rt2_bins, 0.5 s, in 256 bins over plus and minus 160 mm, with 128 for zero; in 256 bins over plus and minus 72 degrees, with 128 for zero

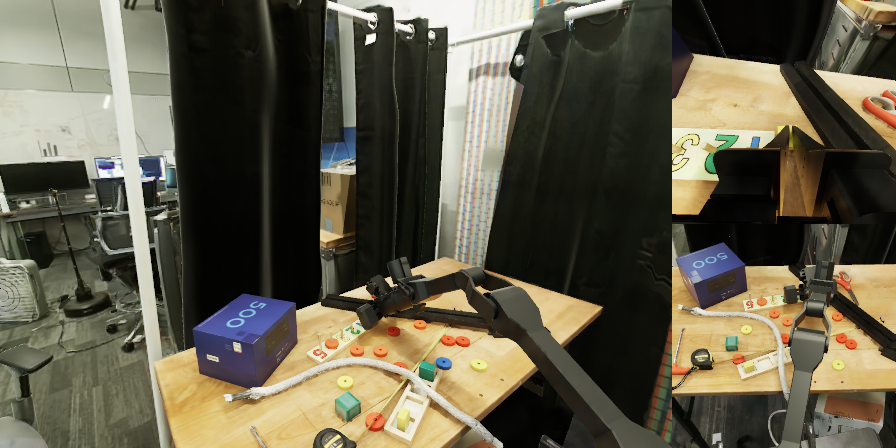R 653 -190 29, 82 7 -56, 8 -100 0, 3. Camera 51 474 541, 71 -65 -25, -68 -73 -3

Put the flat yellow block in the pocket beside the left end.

0 127 127 125 128 128 128 245
